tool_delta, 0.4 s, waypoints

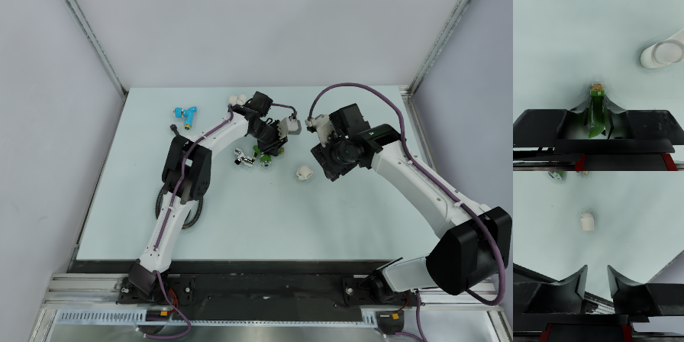R 201 700 422, -17 89 43, 81 -13 58, 41. L 51 835 584, 64 77 8, 9 3 -100, 20. Camera 853, -2 86 51, 100 2 0

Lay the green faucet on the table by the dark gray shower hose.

R500500500500500500501 L514501480500499499480
